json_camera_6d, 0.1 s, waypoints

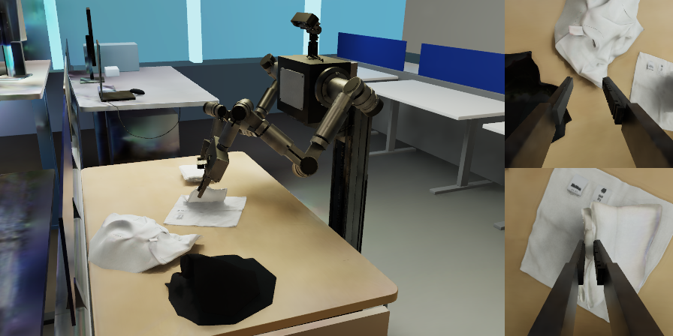R -201 62 1982, -23 97 13, -35 -20 91, 9. L -174 78 1577, -44 81 39, -12 -48 87, 33. Base. Head 0 50. Camera 862, 0 -94 -34
{"right": {"position": [-0.201, 0.062, 1.982], "rotation": [-0.908, -0.166, -0.385, -0.351, -0.202, 0.914], "gripper": 0.009}, "left": {"position": [-0.174, 0.078, 1.577], "rotation": [-0.891, -0.331, -0.310, -0.121, -0.485, 0.866], "gripper": 0.033}, "base": [0.000, 0.000, 0.000], "head": [-0.001, 0.871]}

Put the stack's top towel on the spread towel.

{"right": {"position": [-0.195, 0.078, 1.972], "rotation": [-0.909, -0.165, -0.382, -0.349, -0.197, 0.916], "gripper": 0.000}, "left": {"position": [-0.174, 0.079, 1.577], "rotation": [-0.890, -0.334, -0.311, -0.120, -0.486, 0.866], "gripper": 0.033}, "base": [0.000, 0.000, 0.001], "head": [0.000, 0.870]}
